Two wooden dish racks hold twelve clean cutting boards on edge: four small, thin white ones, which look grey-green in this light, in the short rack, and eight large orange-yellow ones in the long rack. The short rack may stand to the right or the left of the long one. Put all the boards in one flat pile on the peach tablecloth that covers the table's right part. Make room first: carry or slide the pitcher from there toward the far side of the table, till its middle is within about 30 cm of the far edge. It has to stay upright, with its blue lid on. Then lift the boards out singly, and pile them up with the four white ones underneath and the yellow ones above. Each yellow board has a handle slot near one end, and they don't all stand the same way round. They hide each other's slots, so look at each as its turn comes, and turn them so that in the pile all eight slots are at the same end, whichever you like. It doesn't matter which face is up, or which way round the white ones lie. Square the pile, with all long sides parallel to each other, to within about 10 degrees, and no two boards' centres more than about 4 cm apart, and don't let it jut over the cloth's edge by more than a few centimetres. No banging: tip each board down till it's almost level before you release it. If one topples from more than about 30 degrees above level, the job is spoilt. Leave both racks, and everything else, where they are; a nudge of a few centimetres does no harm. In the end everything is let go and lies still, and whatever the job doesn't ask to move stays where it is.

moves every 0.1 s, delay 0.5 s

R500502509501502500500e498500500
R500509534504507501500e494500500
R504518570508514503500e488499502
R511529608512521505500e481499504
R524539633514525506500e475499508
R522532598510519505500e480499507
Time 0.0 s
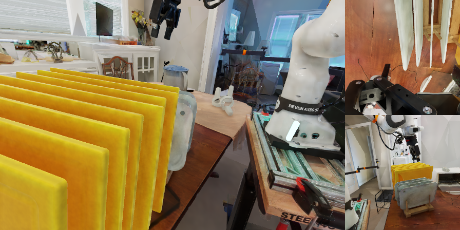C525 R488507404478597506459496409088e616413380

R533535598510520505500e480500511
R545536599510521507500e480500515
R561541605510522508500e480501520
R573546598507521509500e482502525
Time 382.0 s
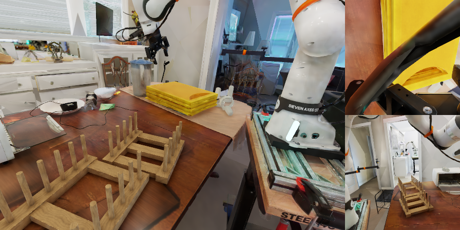C525 R486535494531590531561456566088e565435418

hold
hold
hold
hold
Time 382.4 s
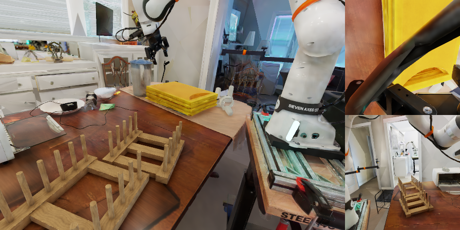C525 R485535495530590531561457566088e565435419

hold
hold
hold
hold
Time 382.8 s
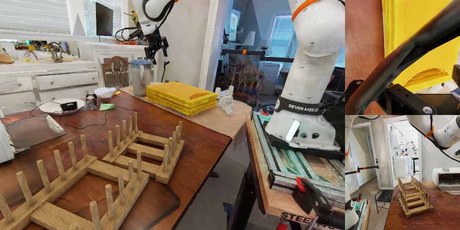C525 R485535495530590531561457566088e565435419

hold
hold
hold
hold
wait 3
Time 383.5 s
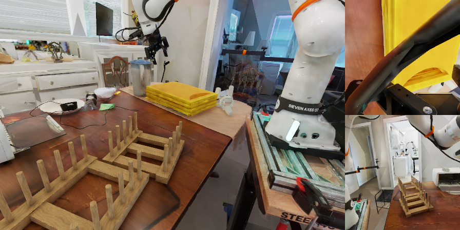C525 R486535495531590531561456566088e565435419

done
